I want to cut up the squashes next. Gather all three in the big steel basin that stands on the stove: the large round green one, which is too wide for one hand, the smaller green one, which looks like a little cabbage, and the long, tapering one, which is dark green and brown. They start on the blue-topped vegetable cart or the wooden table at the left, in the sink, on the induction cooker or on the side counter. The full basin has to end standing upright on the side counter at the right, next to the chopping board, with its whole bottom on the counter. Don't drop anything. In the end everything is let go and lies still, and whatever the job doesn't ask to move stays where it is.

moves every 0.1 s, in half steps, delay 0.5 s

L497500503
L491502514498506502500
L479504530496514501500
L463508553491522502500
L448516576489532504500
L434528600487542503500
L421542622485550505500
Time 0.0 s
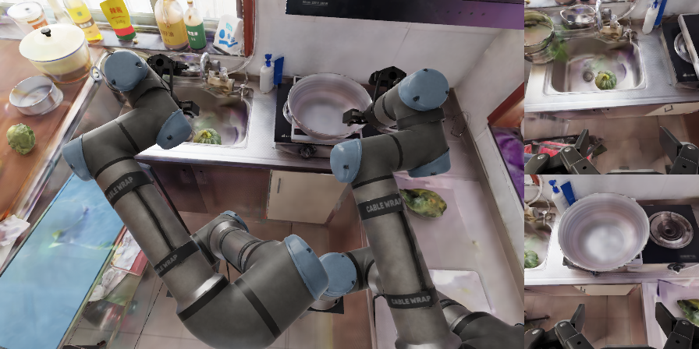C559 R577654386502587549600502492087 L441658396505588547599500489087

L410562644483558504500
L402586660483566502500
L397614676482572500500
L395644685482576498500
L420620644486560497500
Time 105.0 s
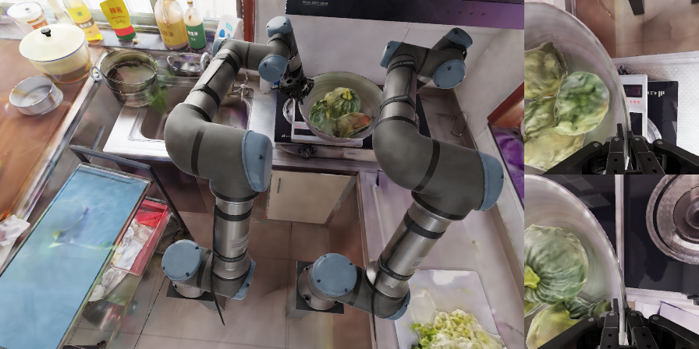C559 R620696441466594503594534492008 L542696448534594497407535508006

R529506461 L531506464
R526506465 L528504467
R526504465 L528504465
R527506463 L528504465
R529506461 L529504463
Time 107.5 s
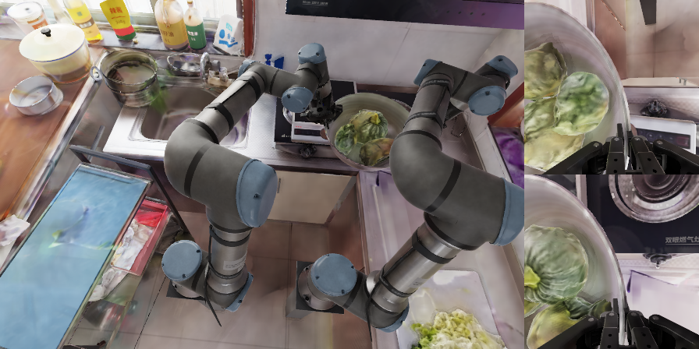C559 R642698414466594503594534492008 L565698420534594497407535508006

R527512463 L528510467
R527512463 L528510467
R527512463 L528510467
R529514463 L528512465
R529514461 L528512465
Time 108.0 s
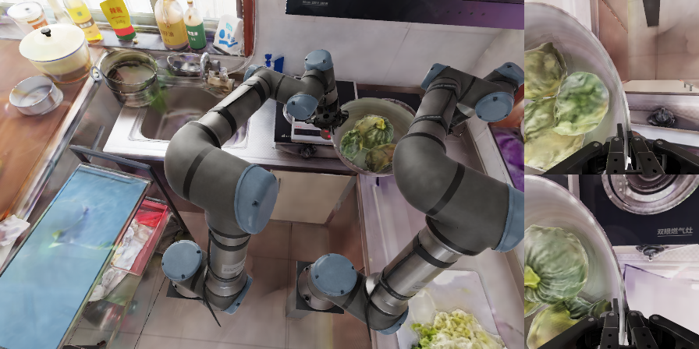C559 R647699408466594503594534492008 L569699414534594497407535508006

R529514461 L528512465
R529514461 L528512465
R529514461 L529514463
R527514463 L526512467
R527514463 L526514467
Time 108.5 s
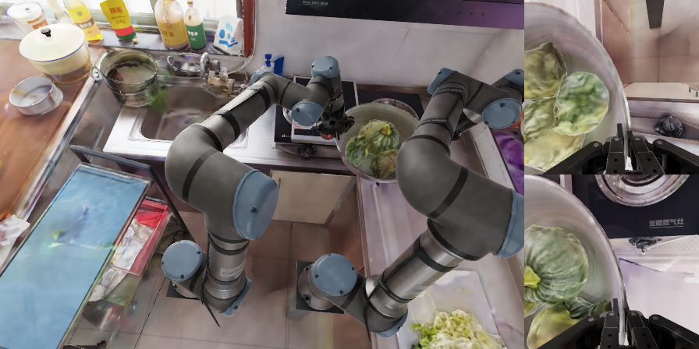C559 R651700403466594503594534492008 L573700409534594497407535508006

R527516463 L528514467
R527516463 L528514467
R529518463 L528516467
R529518463 L528516465
R529518463 L528518465
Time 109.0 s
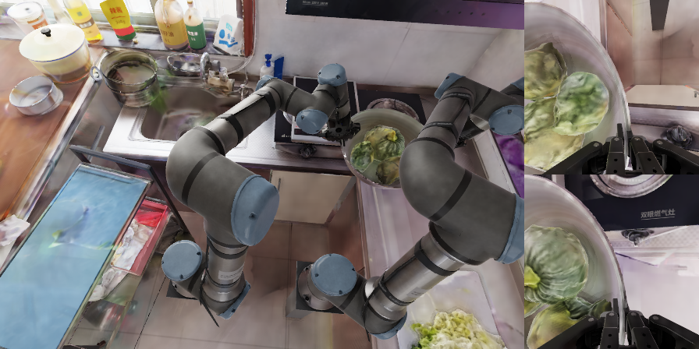C559 R656702397466594503594534492008 L578702404535594497407535508006

R529520461 L530518466
R526520465 L527518469
R526522465 L527520469
R526524465 L527520469
R528524465 L528522467
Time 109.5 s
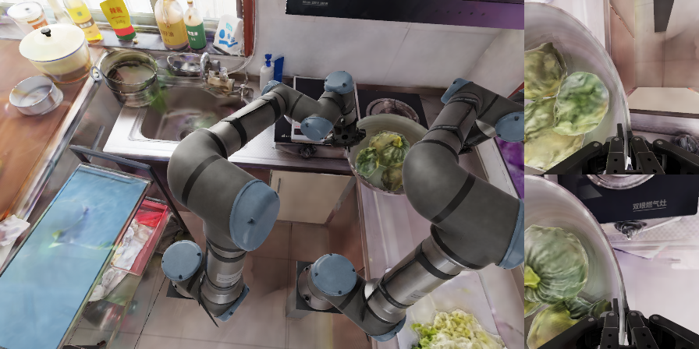C559 R660703392466594503594534492008 L582704398535594497407535508006

R529524463 L528522467
R529526463 L528522465
R529526463 L528524465
R529526463 L528524465
R526524467 L525522469
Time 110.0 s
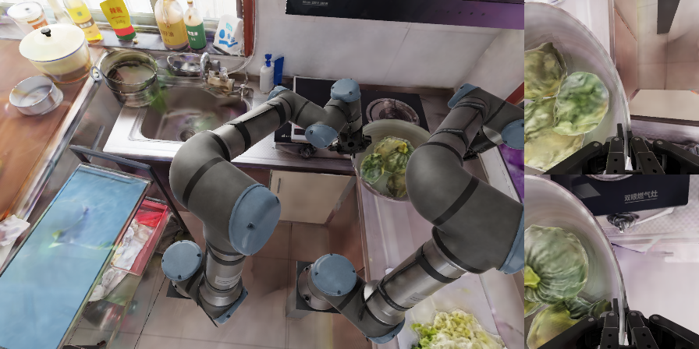C559 R664705387466594503594534492008 L586705393535594498407535508006

R526524467 L525522469
R526526467 L525524469
R528526465 L527524469
R528528465 L528526467
R529528463 L528526467
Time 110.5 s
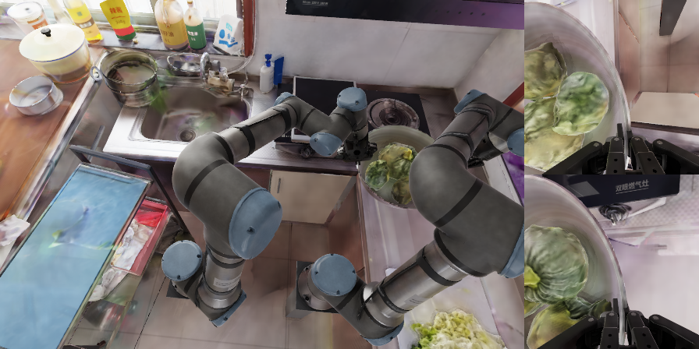C559 R669708381466594503594534492008 L591708387535594498407535508006

R529528463 L528526467
R529528463 L528526467
R526526467 L525526471
R526528467 L525526471
R526528467 L525526471
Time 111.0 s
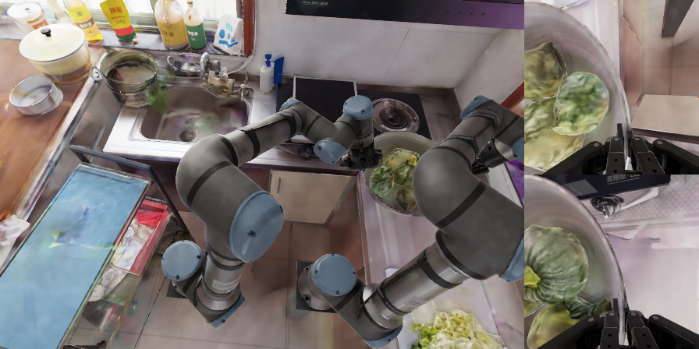C559 R673710376466594503594534492008 L595710382535594498407535508006

R526528467 L525526469
R526528465 L525528469
R528530465 L528528467
R528530465 L528528467
R529530463 L528528467
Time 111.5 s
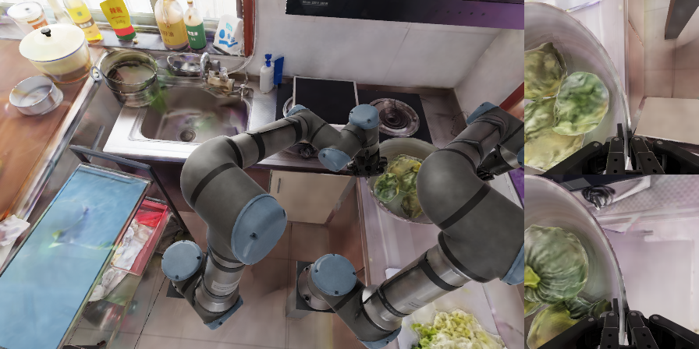C559 R677713371466594503594534492008 L599713377535594497407535508006

R526528467 L525526471
R526526467 L525526471
R526526467 L525526471
R526526467 L525526469
R528528465 L528528467
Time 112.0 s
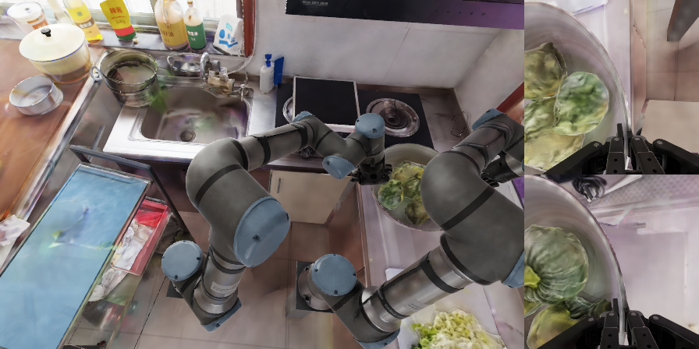C559 R681716366466594503594534492008 L603716372535594497407535508006

R528528465 L528528467
R528528465 L528528467
R528528465 L528528467
R527524469 L525526471
R527526471 L525526471
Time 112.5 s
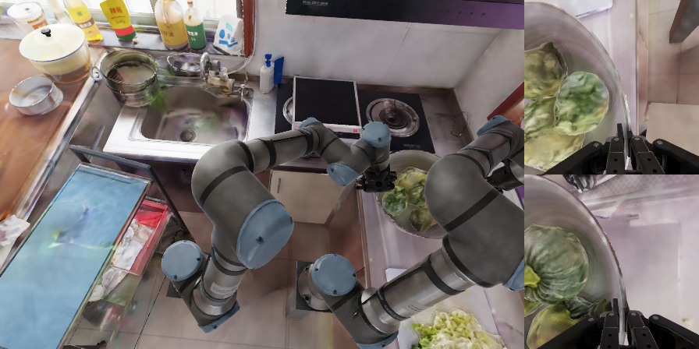C559 R685719361466594503594534492008 L607719367535594497407535508006

R525528471 L525528473
R527532471 L525532473
R527534471 L525534473
R527536471 L525534473
R527536471 L525536473
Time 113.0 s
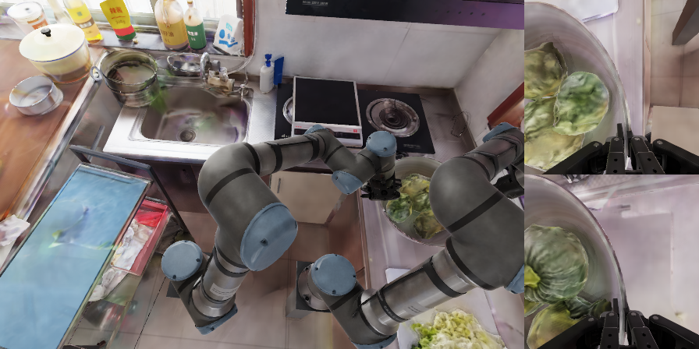C559 R689723355466594503594534492008 L611723362535594497407535508006

R527536471 L525536473
R522532474 L522532476
R517536481 L516536483
R513540489 L510540490
R508546494 L507546495
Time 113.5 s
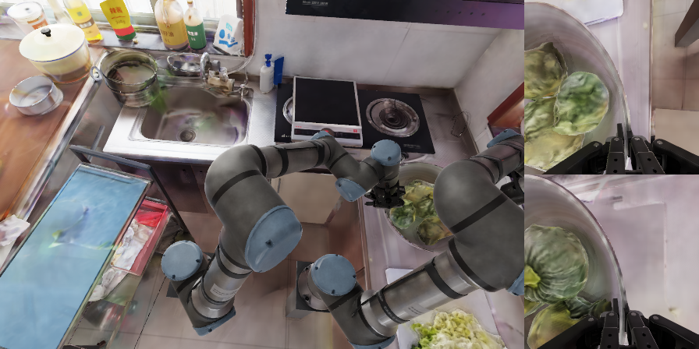C559 R693727351466594503594534492008 L615727358535594497407535508006

R503552495 L503550497
R503548497 L500548498
R500544498 L500544500
R500538498 L498538500
R500536500 L498536502
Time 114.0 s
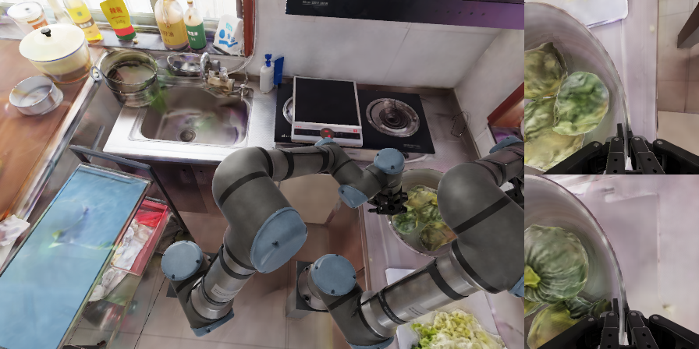C559 R696731348466594503594534492008 L618731354535594497407535508006

R500528500 L498528502
R500522500 L498520502
R500516500500500500529 L498516502500500502530
R500512500500500500529 L498512502498500502530
R498510500500500502529 L498512502498500502530
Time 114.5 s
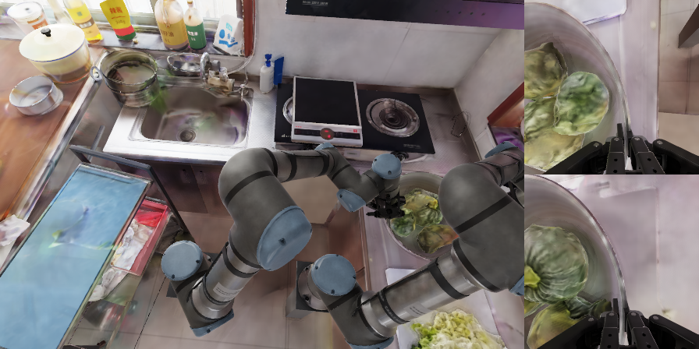C559 R696737347466594503594534492008 L618737354535594498407535508006

R498510500500500502529 L496512501498500502530
R496508499500500502524 L498510502500500502519
R496508499500500502508 L498510502
R498506500 L498508502
R498506500 L498506502
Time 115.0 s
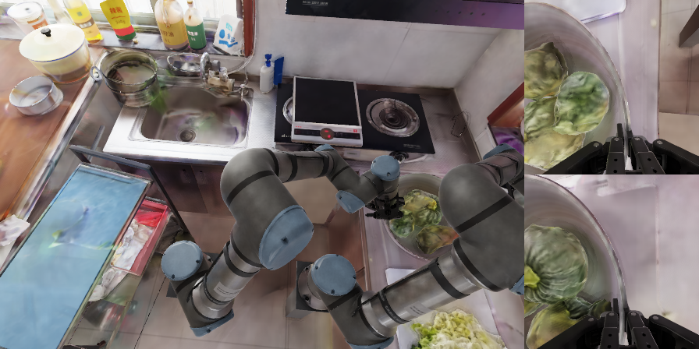C559 R696739347467594503594534492010 L618738354535594498407535508012

R498504498 L500502500
hold
hold
hold
hold
